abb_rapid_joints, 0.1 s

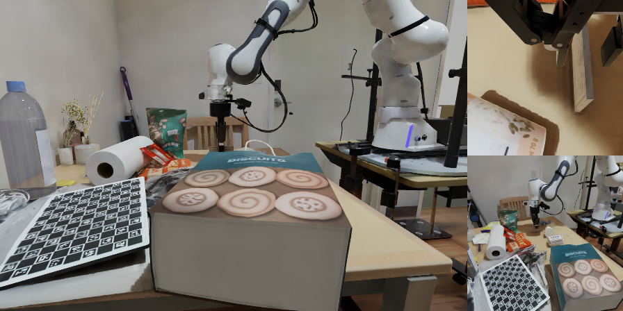R joints 0 35 -9 -111 10 147 -13, 611 -98 58, 1 0 -100, -3 -100 0, 39. Camera 694 808 230, -14 -97 -21, -99 14 -1
MoveAbsJ [-0.4,35.3,-8.5,-111.4,10.0,146.9,-13.1], vmax, fine, tool0;
g_MoveTo 38.8;

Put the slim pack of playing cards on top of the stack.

g_MoveTo 0.3;
